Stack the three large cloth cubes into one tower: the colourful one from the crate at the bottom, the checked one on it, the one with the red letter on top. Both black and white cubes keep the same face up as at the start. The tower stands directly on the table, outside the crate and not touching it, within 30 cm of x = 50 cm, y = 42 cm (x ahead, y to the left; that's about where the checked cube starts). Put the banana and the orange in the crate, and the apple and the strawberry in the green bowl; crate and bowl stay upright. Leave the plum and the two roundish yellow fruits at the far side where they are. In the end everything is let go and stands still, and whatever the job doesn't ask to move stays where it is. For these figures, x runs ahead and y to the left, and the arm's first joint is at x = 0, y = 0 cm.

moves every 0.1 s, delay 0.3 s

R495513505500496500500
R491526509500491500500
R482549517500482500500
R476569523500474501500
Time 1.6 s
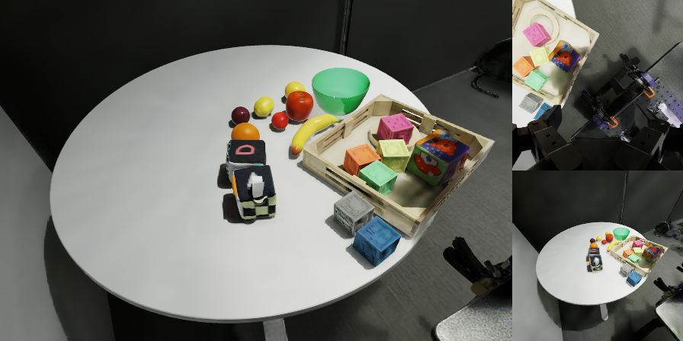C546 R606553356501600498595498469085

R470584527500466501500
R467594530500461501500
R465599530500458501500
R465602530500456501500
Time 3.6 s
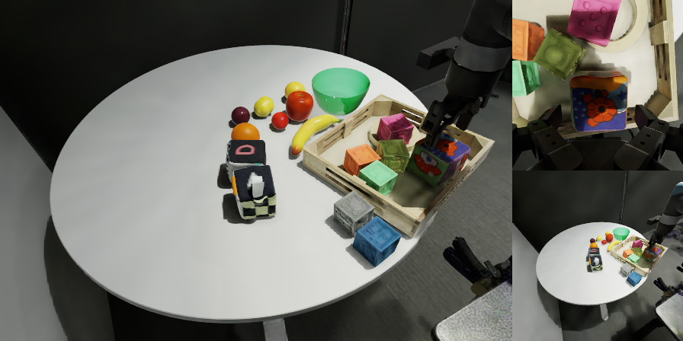C546 R585616376500600500586500551085

hold
R501510501
R502522501
R502534501
R501543501
R501536501
R501526501
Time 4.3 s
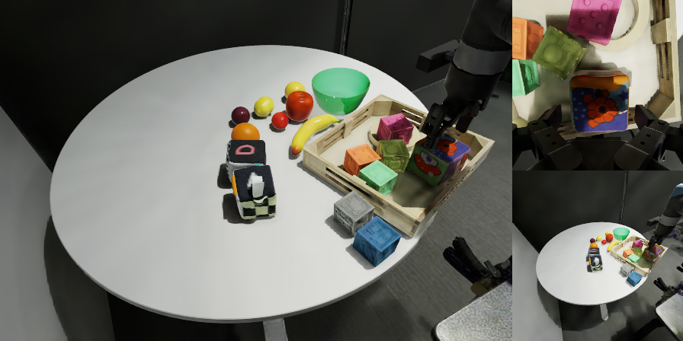C546 R585618376500600500586500551085

R501516500
R501509500
R501504500
R501502501
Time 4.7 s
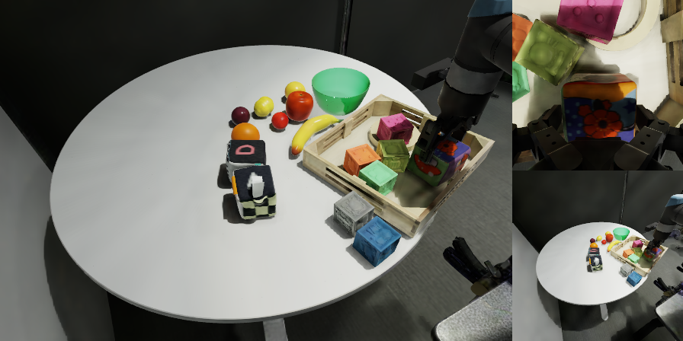C546 R585626376500600500586500551085

R501499501500500500460
R501497501500500500460
R500497500500500500460
R500497500
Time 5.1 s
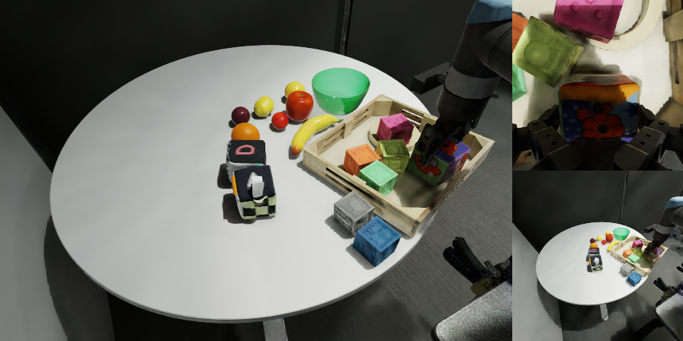C546 R585628376500600500586500551085

R500497500500500500460
R500497501500500500460
R500497501500500500460
R500497501
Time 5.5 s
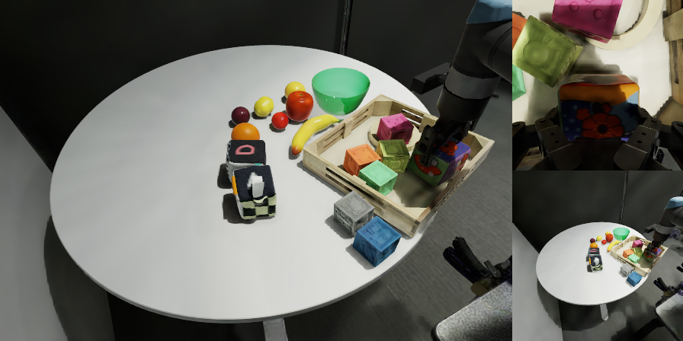C546 R586628376500600500586500551074

R500497501
R500497501
R500498501
R499499501
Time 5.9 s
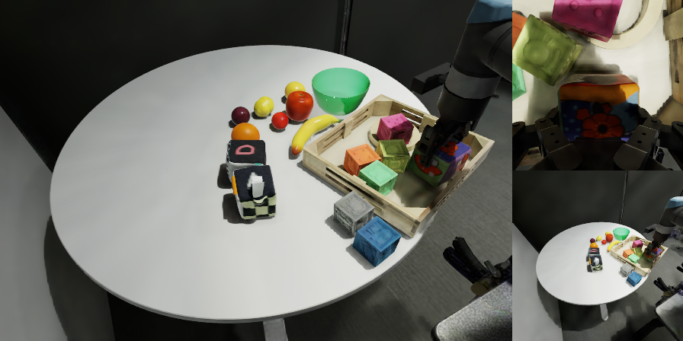C546 R586628376500600499586500550074

R499500501
R500500501
hold
hold
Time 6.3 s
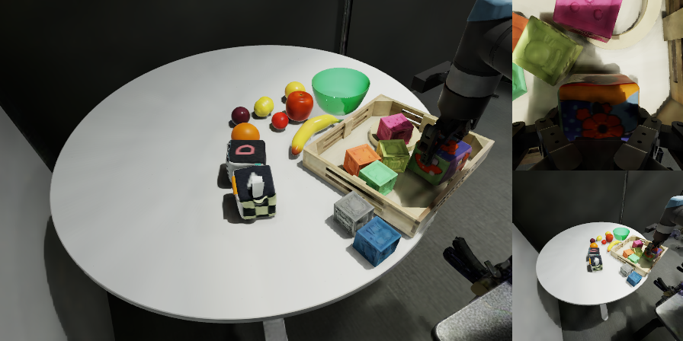C546 R586627376500600500586500551074

hold
R500488500
R500476500
R500453500
R500433499
R489428492500501500490
R478429485500503500490
R456444472500506500490
R438458461500509500490
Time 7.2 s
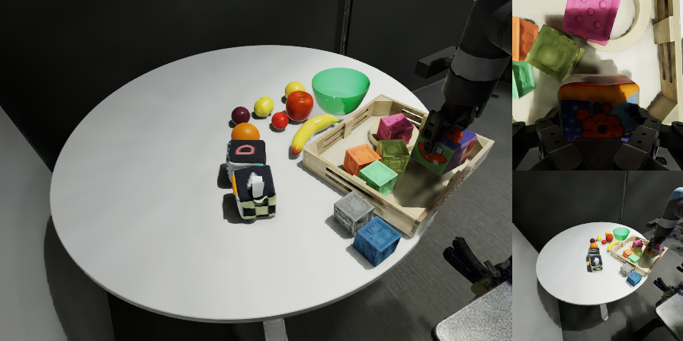C546 R585618376500600500586500550074

R423475452500512500490
R414488446500514500490
R409498442500515500490
R406505440500516500490
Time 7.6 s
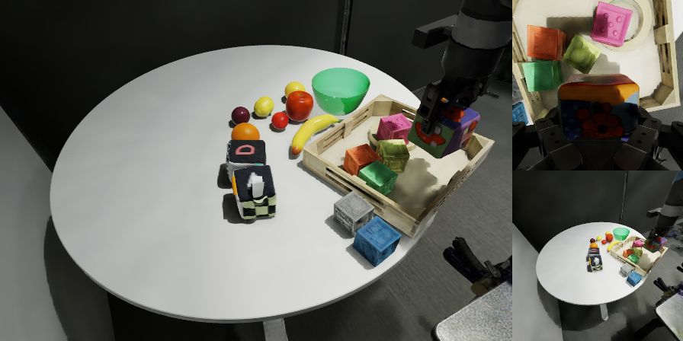C546 R577604371500600500588500547074

R405510439500516500490
R405512439500516500490
R405516440500516500490
R405520440499516499490
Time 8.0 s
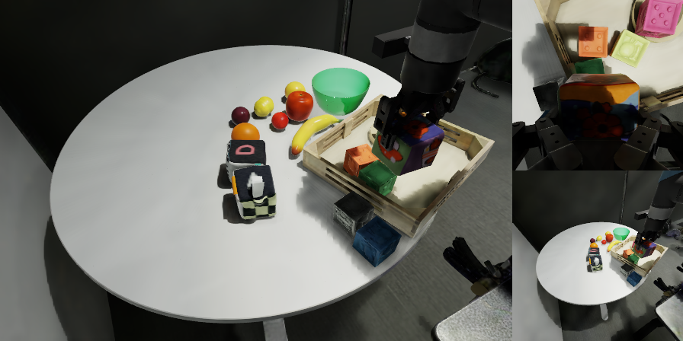C546 R558602360500600500593500537074

R410530443499514499490
R415539446499513499490
R436550458500509499490
R455558470500507500490
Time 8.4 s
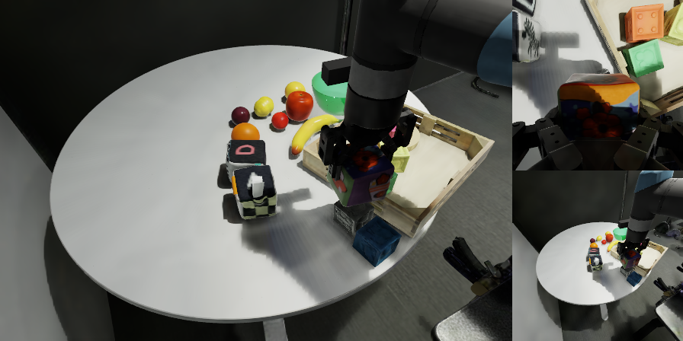C546 R532605345499600500597500522074

R474561481500504500490
R487560489
R494546494
R499532495
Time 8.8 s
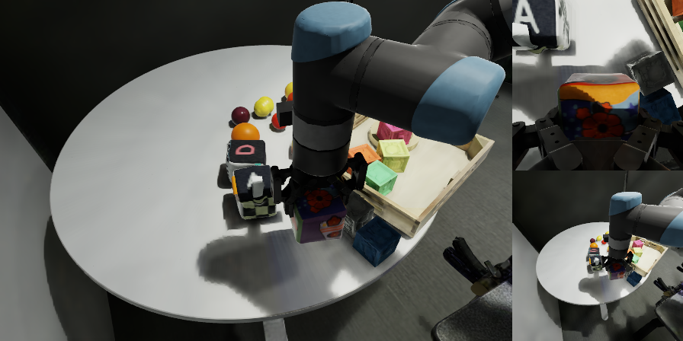C546 R515615334500600500599500514074

R501520496
R502512496
R502508496499500499514
R502506497499500499511
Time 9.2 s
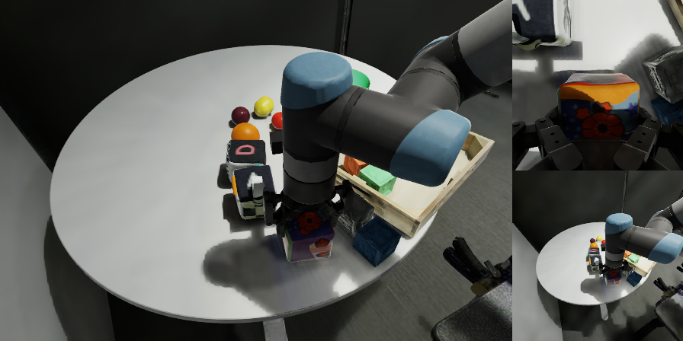C546 R512626333499600501599501512074

R502504497499500499511
R502503498500500499511
R501501498500500499511
hold
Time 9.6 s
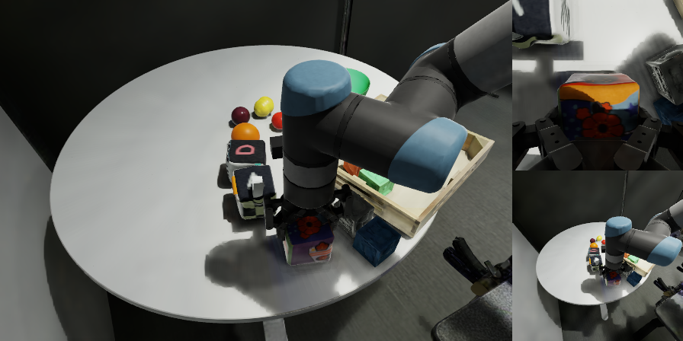C546 R512628333499600500599501512074

hold
hold
hold
R499499502
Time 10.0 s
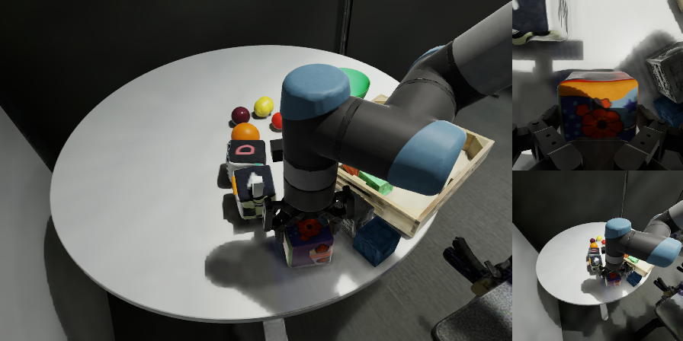C546 R513629332500600500599500512085

R499499502
R499499502
R499499501
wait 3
R499485501
R499472501
R494452508
R489437514
R476441532
R465450547
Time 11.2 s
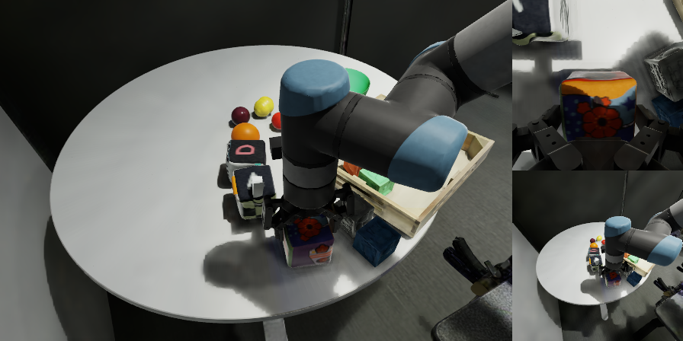C546 R513626332501600500599499512085

R454471561
R447489571
R450509566
R455523559
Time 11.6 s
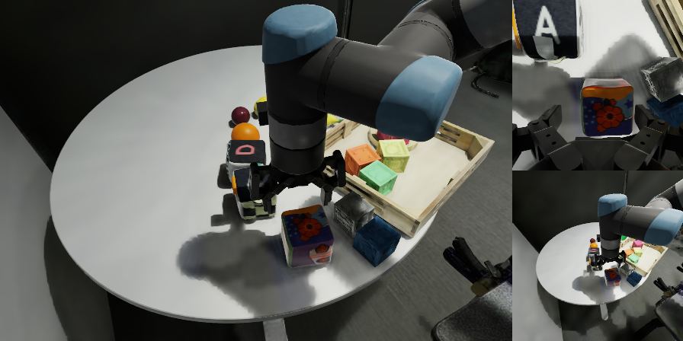C546 R507613339500600500599500512085

R469523542
R481519526
R491513514
R496508507
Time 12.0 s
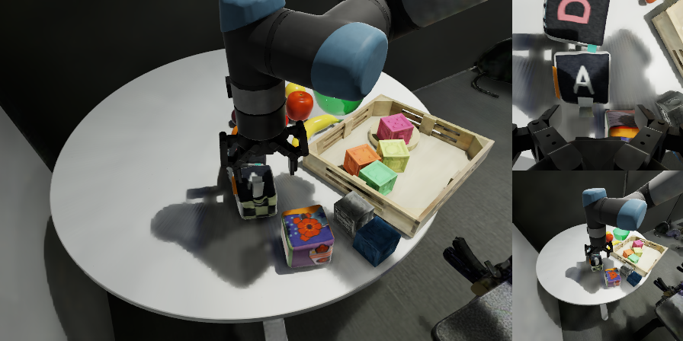C546 R495613355500600501599500512085

R499505503
R500503501
R501502500
hold
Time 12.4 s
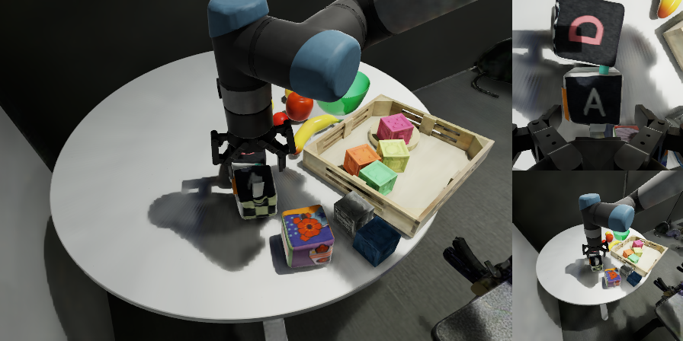C546 R492616359500600500599500512085

hold
hold
hold
R497512500
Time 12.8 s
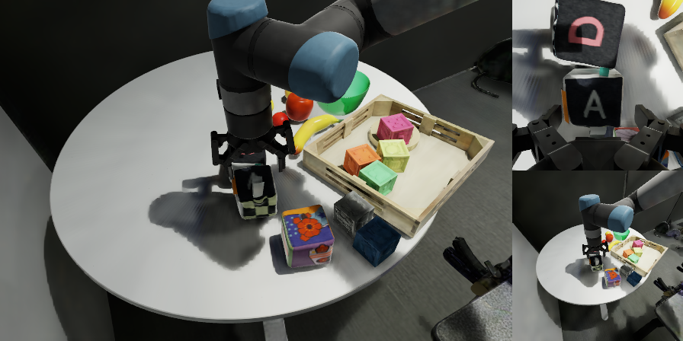C546 R491617360500600500599500512085

R493523500
R493536501
R494544500
R495536500
R497526499
R498516498
R499509498
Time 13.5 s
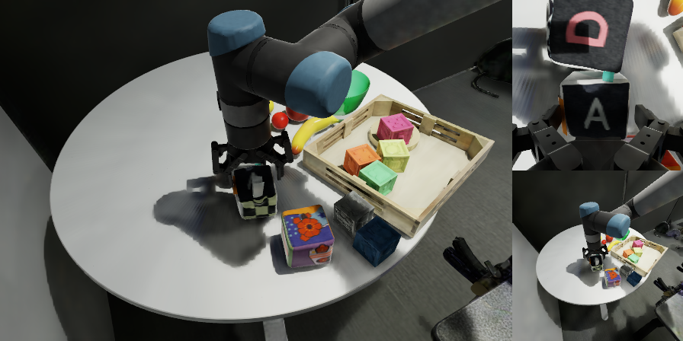C546 R490624360501600500599499512085

R499504498
R499502498
R499500498500500501460
R500498498500500501460
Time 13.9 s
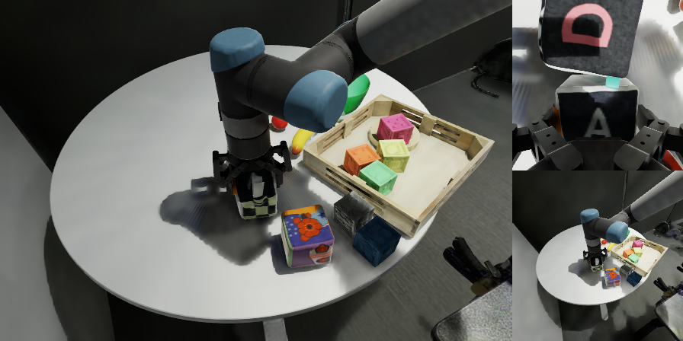C546 R490628360500600500599500512085

R500498499500500500460
R500498499
R500497500500500500460
R500497500500500500460
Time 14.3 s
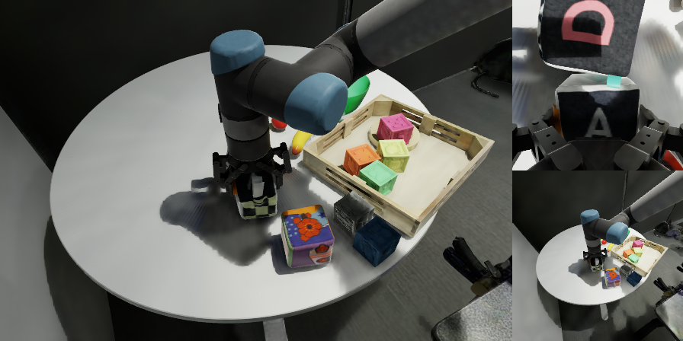C546 R490629360500600500599500512080

R500497500500500500460
R500497500
R500497501
R499497501
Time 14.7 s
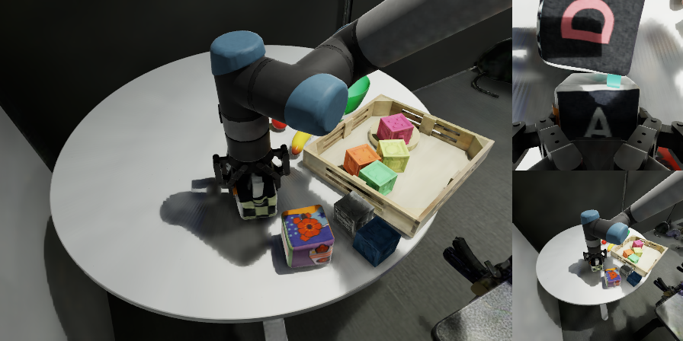C546 R490629360500600500599500512074

R499497501
R499498501
R499498501
hold
hold
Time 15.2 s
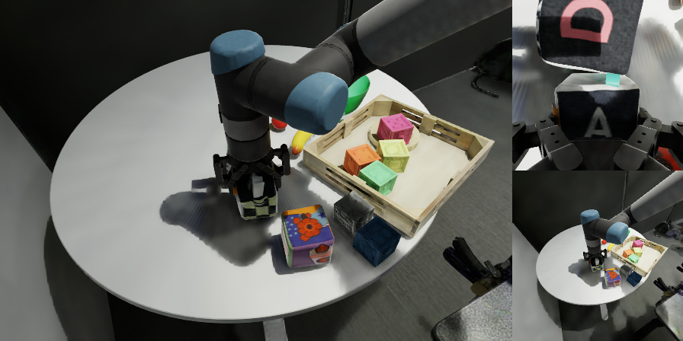C546 R490629360501600500599499512074

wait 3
R500487500
R501474499
R507450492
R512429486
R524417472
R534412461
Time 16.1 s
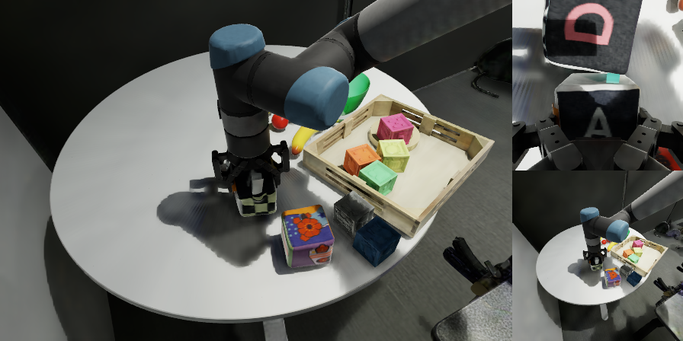C546 R490626360500600500599500512074

R547419446
R556428436
R557453434
R555476436
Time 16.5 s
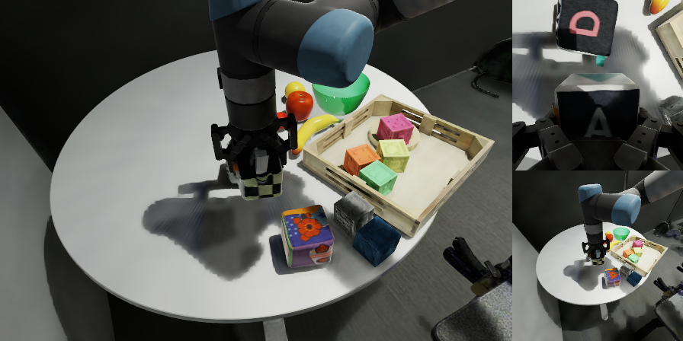C546 R494607355500600500599500512074

R542509451
R530535466
R518550479
R511557488
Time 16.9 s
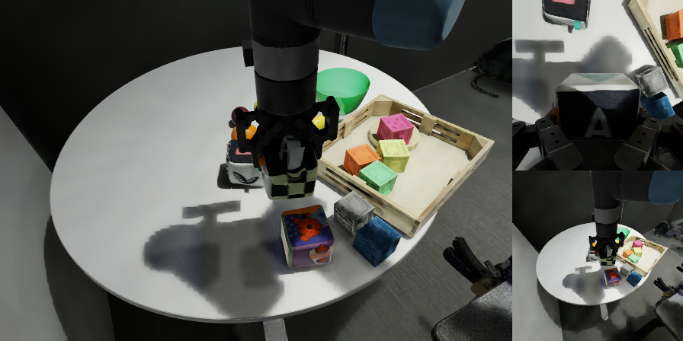C546 R507593340500600501599500512074

R507546493
R505534496
R504522497
R503514497
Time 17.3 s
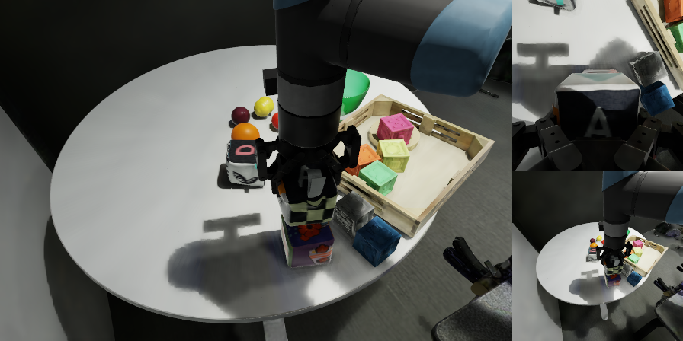C546 R512601334499600501599501512074

R502509498499500499514
R502504498499500499511
R501500499500500500511
R500498499500500500511
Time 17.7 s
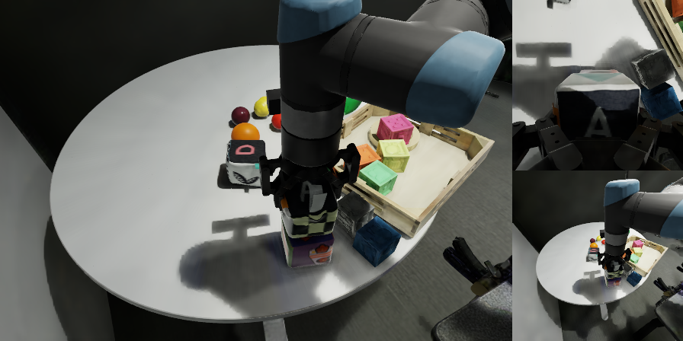C546 R512608334500600500599500512074

R500497500500500500511
R499496500
R499496500
R499496501
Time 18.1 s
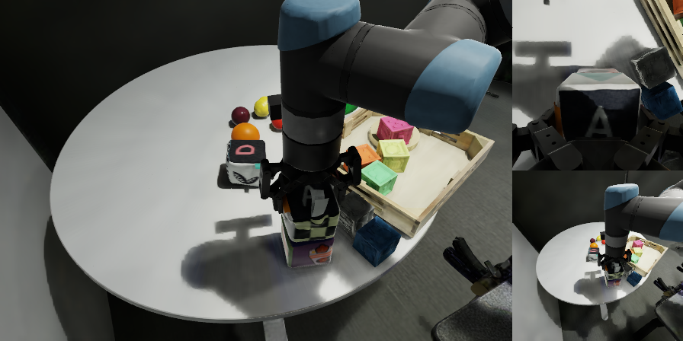C546 R513609333500600500599500512085

R498496501
R498497501
R499498501
hold
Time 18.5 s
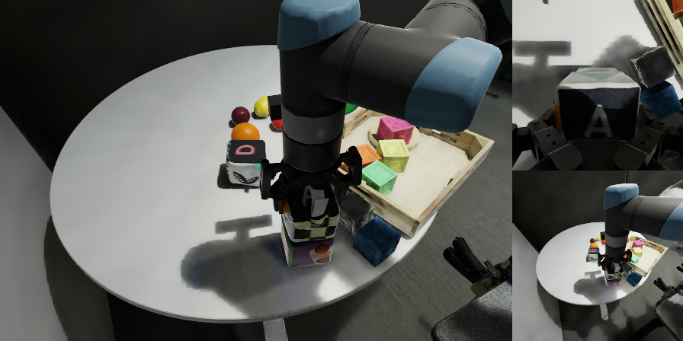C546 R513609333501600500599499512085

hold
hold
hold
R500487501
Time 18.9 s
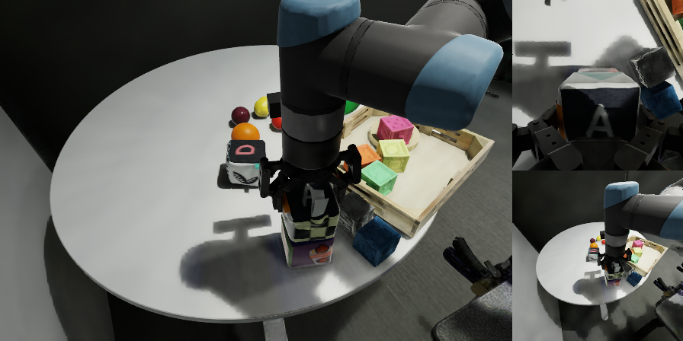C546 R513608333500600500599500512085

R500473501
R495457509
R491446516500501500500
R481455534500504500500
R473467550500506500500
R465490565500508500500
R459510575500509500500
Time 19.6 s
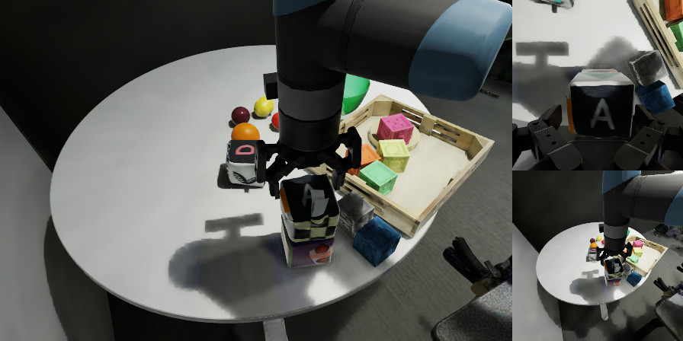C546 R511600335500600500599500512085

R457527581499510500500
R455539584499511499500
R456548584499511499500
R456553583499510499500
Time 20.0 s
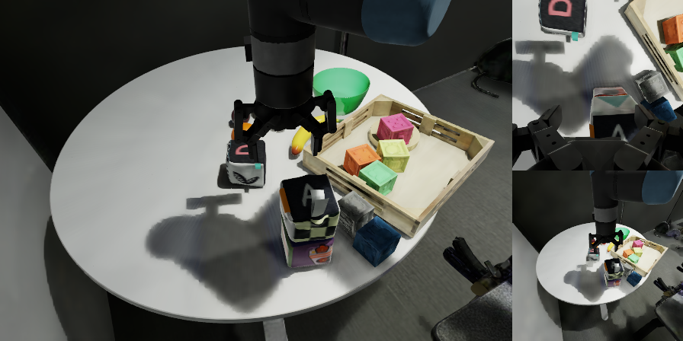C546 R503594349499600501600501506085

R462556572499509499500
R468557562499507499500
R479545543500505499500
R487533527500503500500
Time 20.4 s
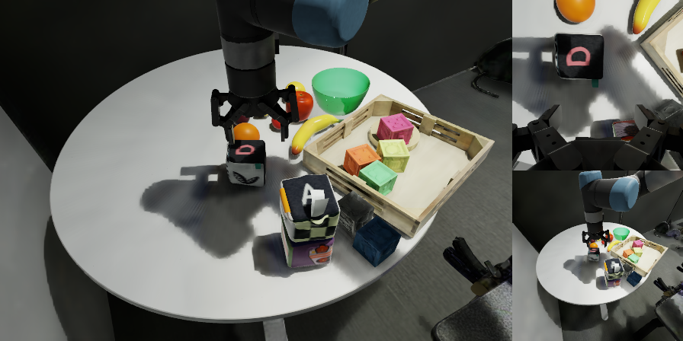C546 R492604369499600500600501498085

R494521515
R498513508
R500509504
R501507503
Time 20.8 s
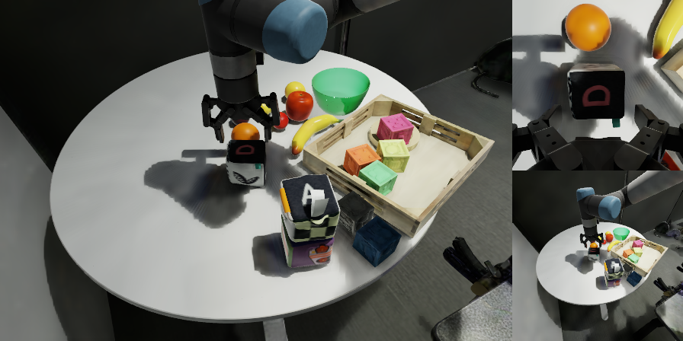C546 R486614380500600500600500493085

R501505502
R501504501
hold
hold
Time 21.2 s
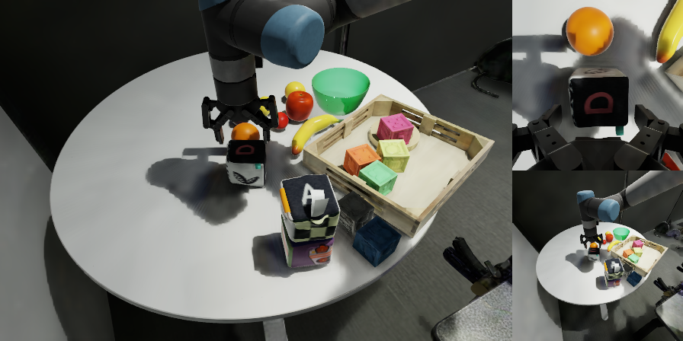C546 R485616382499600501600501493085

hold
hold
hold
hold
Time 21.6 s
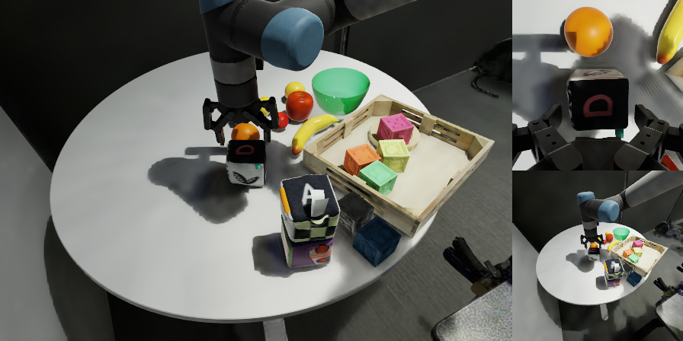C546 R485617382500600500600500493085

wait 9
R500510499500497499500
R500522498500494499500
R500536499500495499500
R500548499500496500500
R501542499
R501532499
R501521499
R501514500
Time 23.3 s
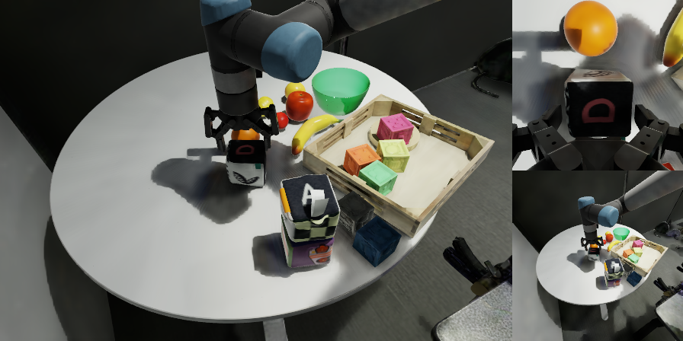C546 R485622382500600501600500496085

R501509500
R501507500
R501503500499500499460
R500499500499500499460
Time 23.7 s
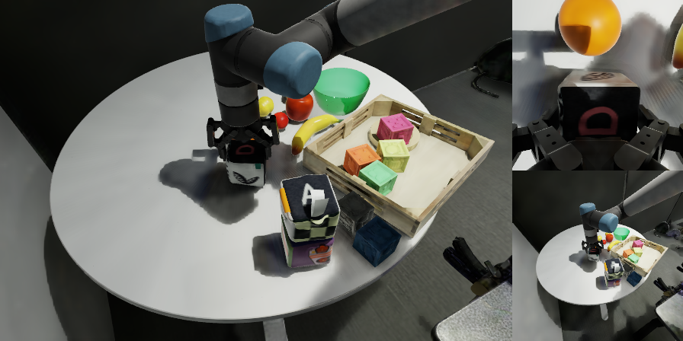C546 R485628382499600501600501497085

R500497500499500499460
R500496501
R499496501500500500460
R499496501500500500460
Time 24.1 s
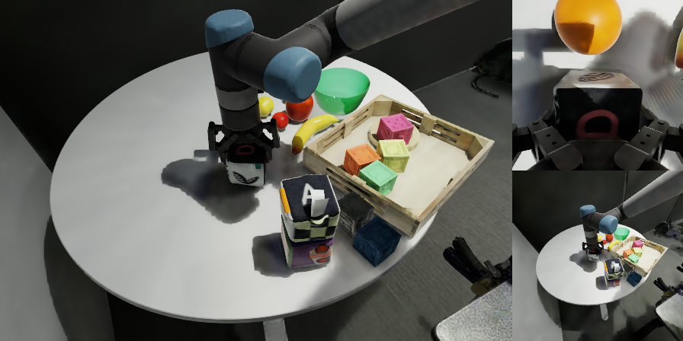C546 R486629381500600500600500497082

R499496501500500500460
R499496501
R499497501
R499497501
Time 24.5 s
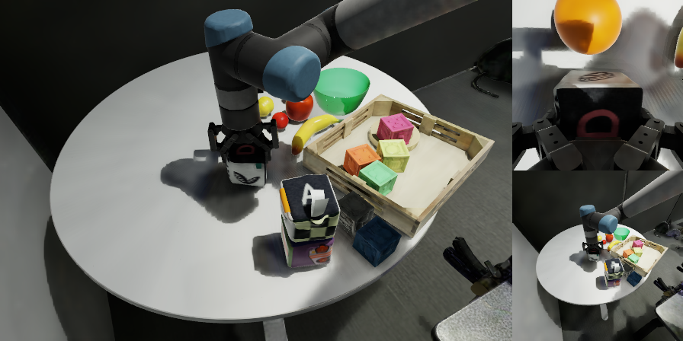C546 R486629381500600500600500497078

R500498501
hold
hold
hold
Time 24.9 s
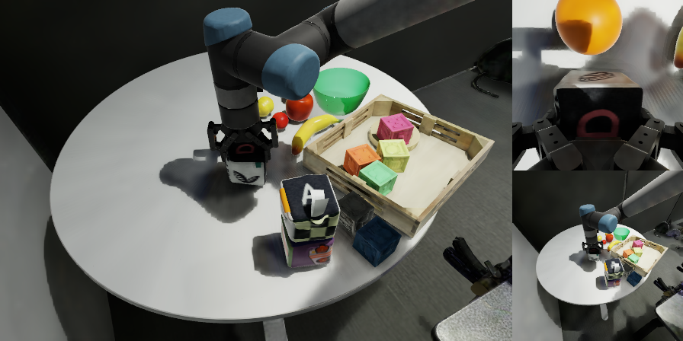C546 R485629382501600499600499497078

R501487499
R502475498
R507453488501499501490
R512434479
R520422465500497500490
R526416453500496500490
R533417441500495500490
R537420433500495500490
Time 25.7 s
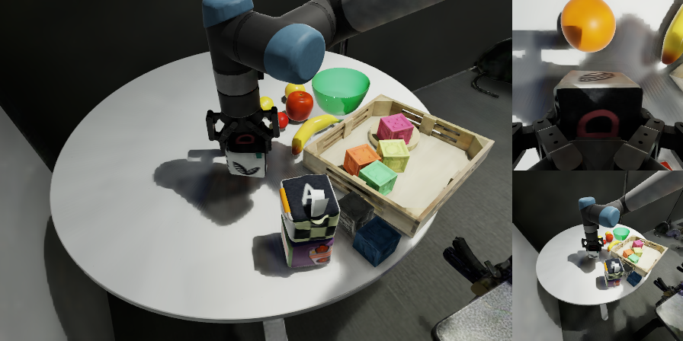C546 R487619380500600500600500498078

R541424427500494500490
R543427423500494500490
R545432420500494500490
R546435418500494499490
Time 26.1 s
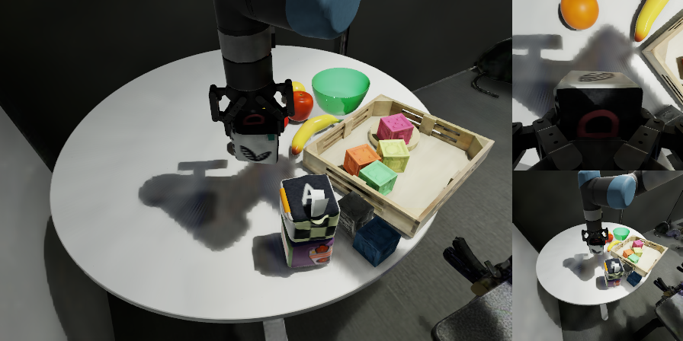C546 R492601370500600500600500501078

R544452423499494499490
R541468428499495499490
R531498446500496499490
R522523462
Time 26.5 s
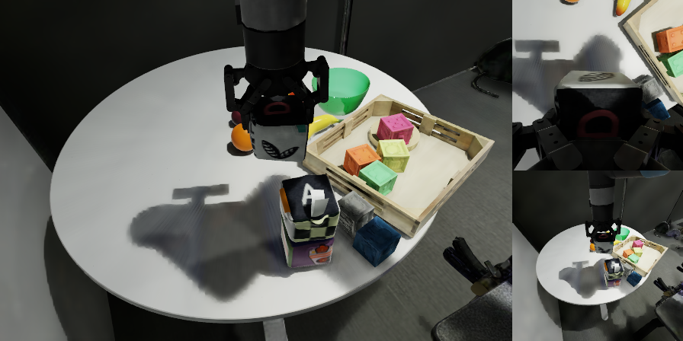C546 R504581349499600500600500506078

R513540476
R507549487
R504540492
R502529495
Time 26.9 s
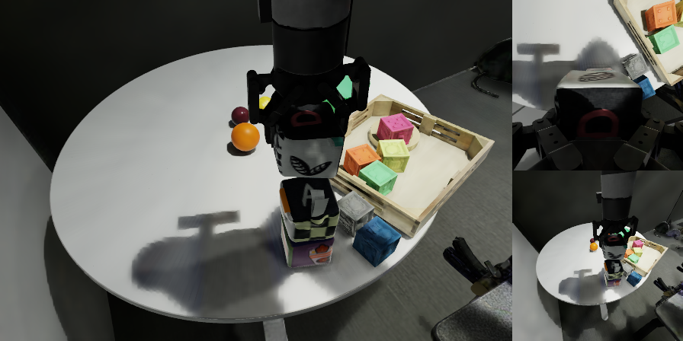C546 R512578336500600500600500509078

R502519497
R501512498
R501508498499500500514
R501506498499500500507
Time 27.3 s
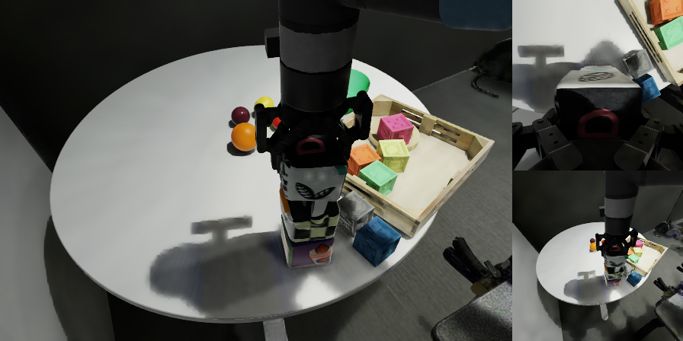C546 R513587334500600501600500510078

R501504498499500500507
R501503499499500500507
R501501500500500500507
hold
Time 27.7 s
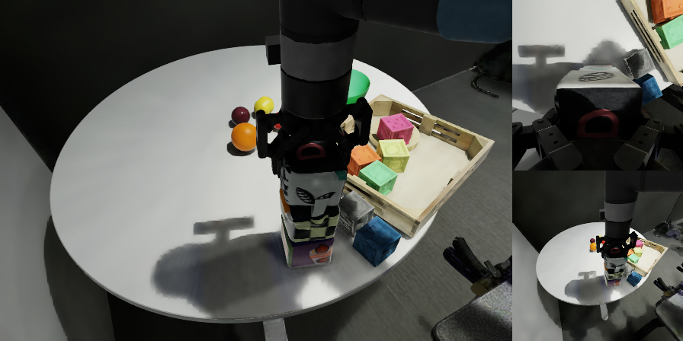C546 R513589333500600500600500510078

hold
hold
hold
R500483501
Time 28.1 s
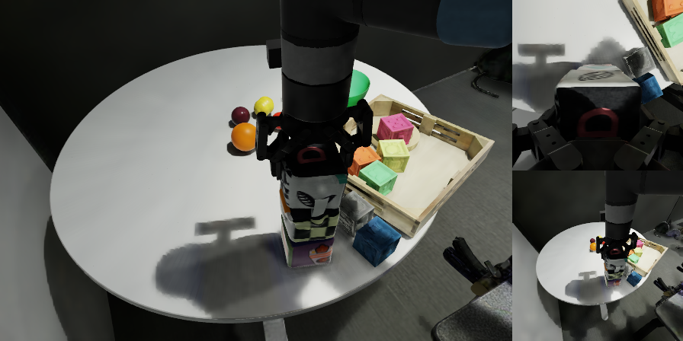C546 R513590333500600500600500510085

R500468501
R497452505
R495441510
R487455529
R481472547
R473498566
R468520580
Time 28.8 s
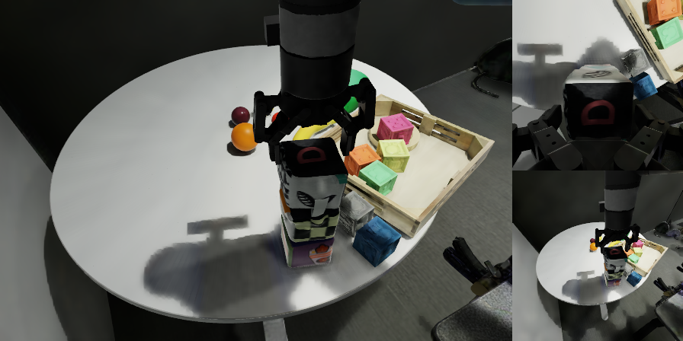C546 R513583333500600500600500510085

R465537587
R463548591
R462554593
R462557593
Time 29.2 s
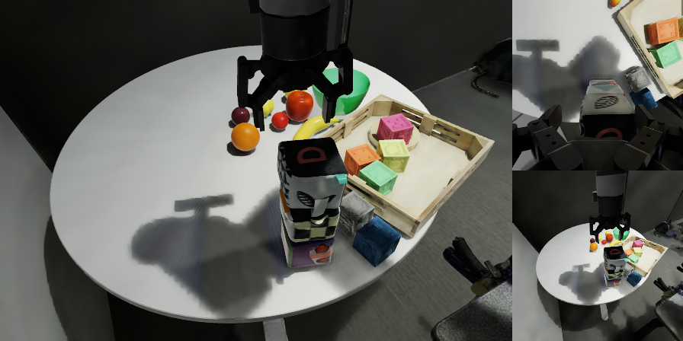C546 R507578348500600500600500510085

R462559593
R462561593
R463563592
R463565591
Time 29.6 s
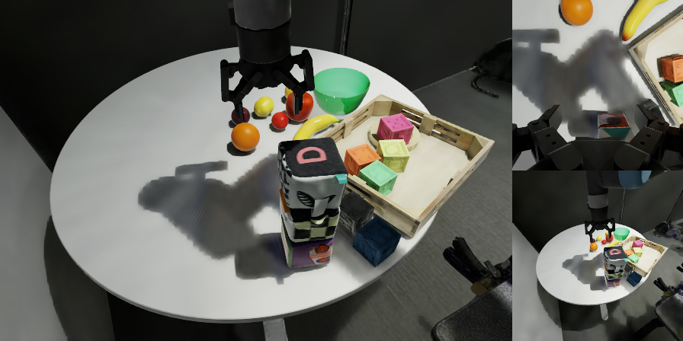C546 R498591370500600500600500510085

R468564580
R472563569
R481548548
R488533530
